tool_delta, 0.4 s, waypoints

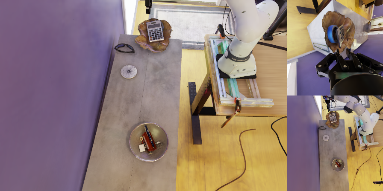R 37 937 1131, -5 72 -69, -20 -68 -70, 33. Camera 1058, 1 89 46, 100 -1 0

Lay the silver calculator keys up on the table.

R507499573499499501499
